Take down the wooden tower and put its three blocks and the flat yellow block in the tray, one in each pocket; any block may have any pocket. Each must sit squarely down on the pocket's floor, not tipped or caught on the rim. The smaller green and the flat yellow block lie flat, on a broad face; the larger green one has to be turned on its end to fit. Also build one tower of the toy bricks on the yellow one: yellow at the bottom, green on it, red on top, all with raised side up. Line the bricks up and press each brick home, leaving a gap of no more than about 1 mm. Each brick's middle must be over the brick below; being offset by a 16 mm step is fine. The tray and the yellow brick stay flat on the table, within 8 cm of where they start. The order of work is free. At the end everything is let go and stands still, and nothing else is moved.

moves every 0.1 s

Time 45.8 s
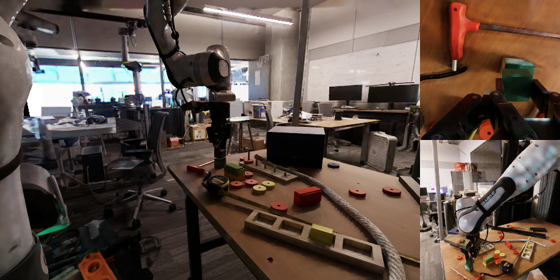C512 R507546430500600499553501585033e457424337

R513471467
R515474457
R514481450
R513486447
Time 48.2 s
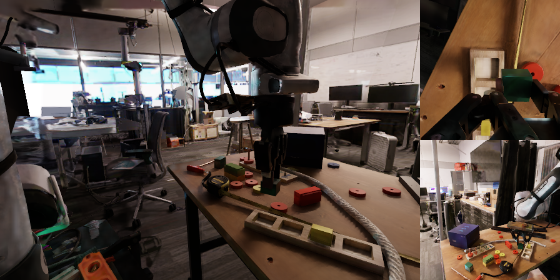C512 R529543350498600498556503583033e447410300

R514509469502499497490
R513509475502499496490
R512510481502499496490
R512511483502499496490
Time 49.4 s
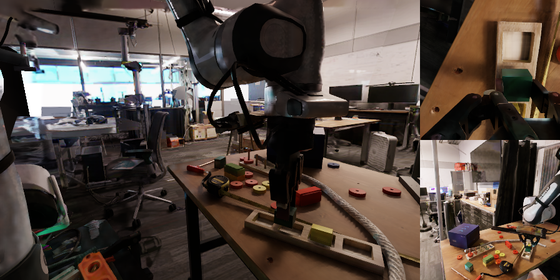C512 R532551335498600498556503583033e450411300

R510505497502500497490
R510503498502500497490
R510502498502500497490
R509502499502500497490
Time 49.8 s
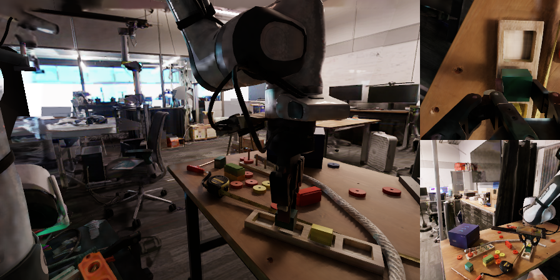C512 R532552335499600498556502583033e451411300

R509502499502500497490
R507502499
R505501499
R503501500
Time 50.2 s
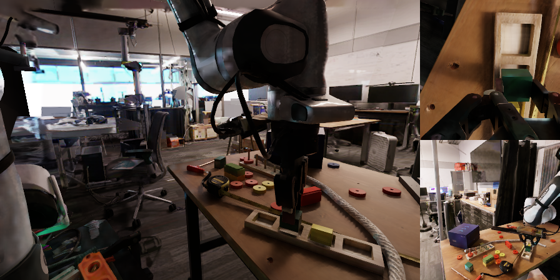C512 R534552334501600500556500583033e451411300

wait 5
R500500501
R500502501
R500503501
R500506501
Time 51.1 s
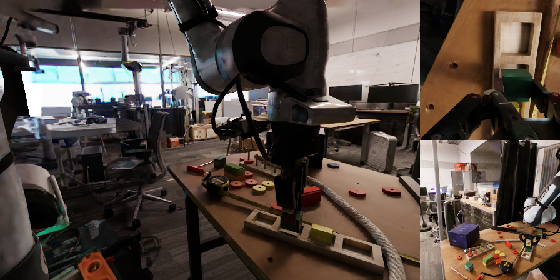C512 R535553334501600500556500583033e452411301

R500508501
R500510501
R499510501
R499509502
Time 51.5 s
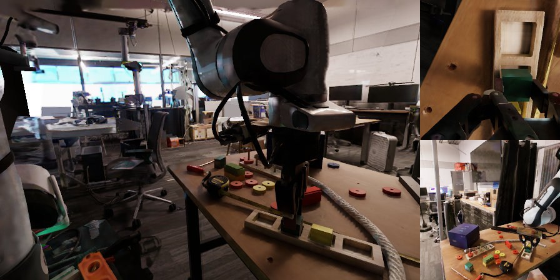C512 R535555334501600500556500583033e453412302

R499507502
R499504502
R498502503
R498501503
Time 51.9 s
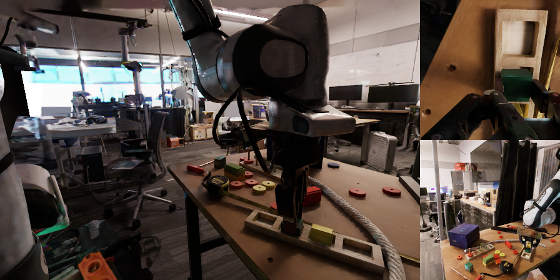C512 R535556334501600500556500583033e455412303

R499500503
R498500503
R498500503
R498500503
R499500502
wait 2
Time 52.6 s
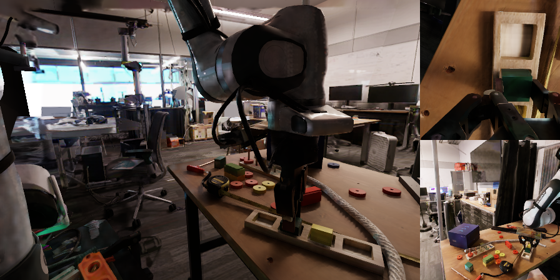C512 R535556335501600500556500583033e454412303

hold
hold
R500500500499501500516
R500500500499501500516
R500500500499501500516
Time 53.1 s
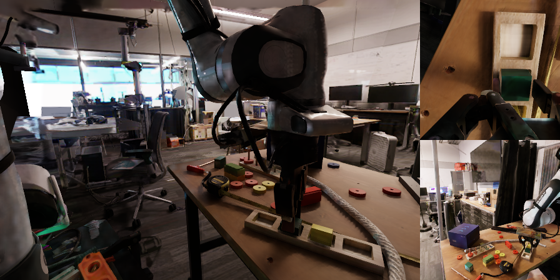C512 R535556335501600500556500583038e454412303

R500500499499501500510
hold
hold
hold
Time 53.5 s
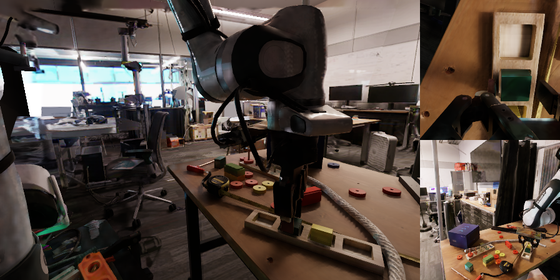C512 R535556335501600500557500582048e454412303

hold
hold
hold
hold
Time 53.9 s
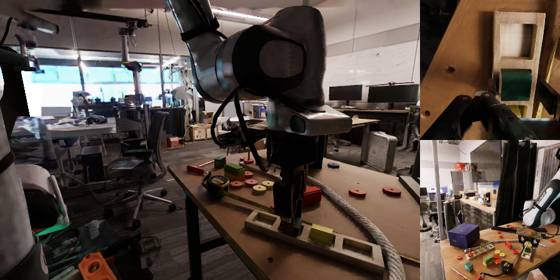C512 R535557335501600499557500582048e454412303

hold
R500493500
R500486500
R498473504500496499500
R497461509501492498500
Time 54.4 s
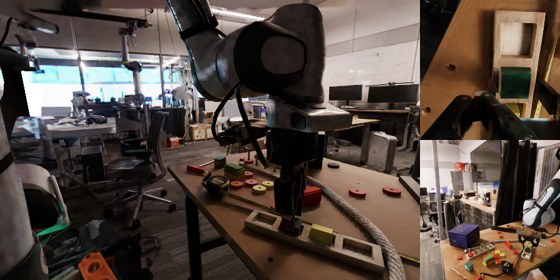C512 R535554335502600498555501584048e453411302

R493457520502488496500
R489457528502484496500
R484464536502481495500
R481472539502480495500
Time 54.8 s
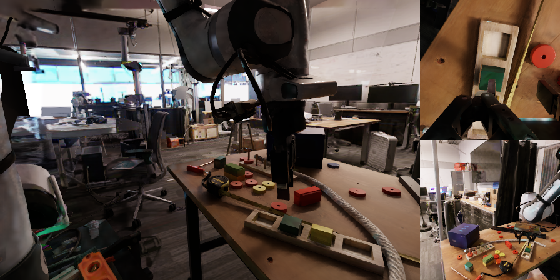C512 R534545342507600500545497589048e447410298

R480479540502479495500
R480484539501478495500
R481487540501478495500
R483488541502478494500
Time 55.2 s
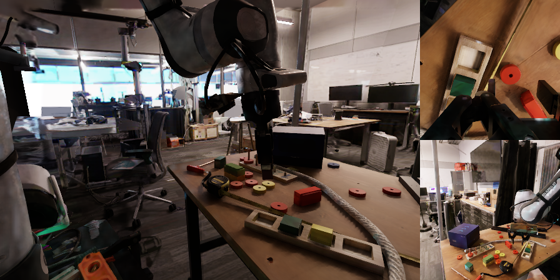C512 R528540357512599502524495597048e443409297

R484490542502478494500
R486491542503478493500
R486492543502478493500
R487493544502478493500
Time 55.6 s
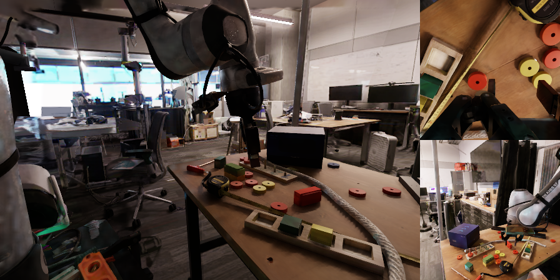C512 R523537370517598506504493600048e442409299

R487496544502478493500
R489498545502478494500
R490500546502477494500
R491500548501477494500
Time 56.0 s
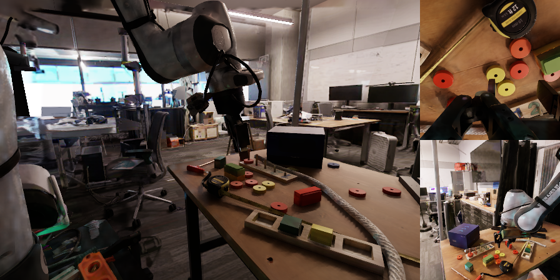C512 R518536383521597512484492598048e442410301

R492501549501478493500
R493502550501478493500
R493503550501478493500
R493504550501478494500
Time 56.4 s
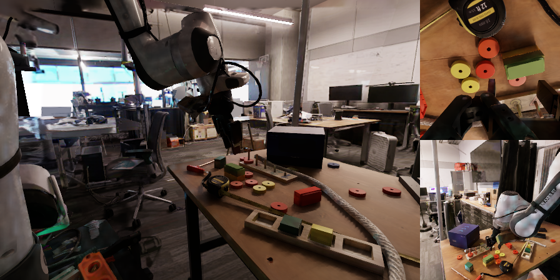C512 R514537396525595517464493593048e444410307

R493505551501478494500
R493506551501478493500
R493508551501478493500
R493510551501478493500
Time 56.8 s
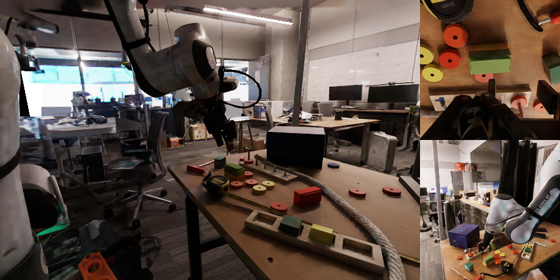C512 R510538410527594523446495584048e447412314

R493512551501478493500
R494513548501479494500
R497511538501484495500
R499511532501486496500
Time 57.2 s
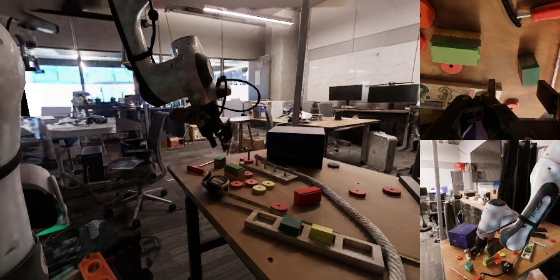C512 R506542421527592528432497573048e450415321

R501511528501488496500
R501510525501489496500
R501510522501490496500
R502508519501491497500
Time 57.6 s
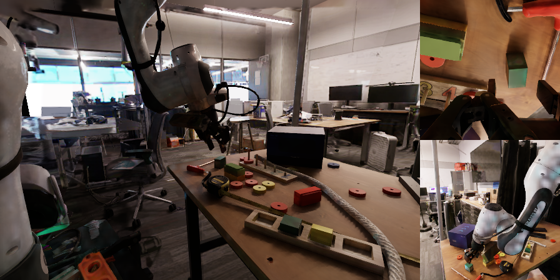C512 R504545427527591531426499567048e453417326

R504505514501494498500
R506505511501495498500
R505505510501496498500
R505506510501496498500
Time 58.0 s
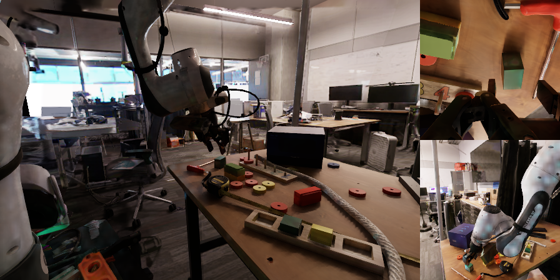C512 R504547429526591532424499565048e454418328

R504507510501496498500
R505507510501497498500
R505504508501498498500
R505502507
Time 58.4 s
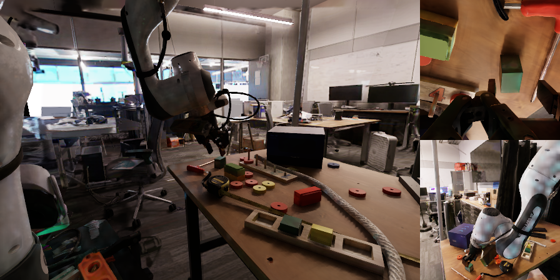C512 R504549430526591532422500563048e454420330

R505500506
R505499506
R505499505
R505499505
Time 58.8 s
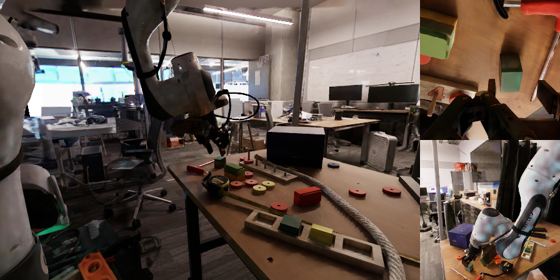C512 R504549431527591532422501563048e454420330

R505499504
R503500503
R502500502
hold
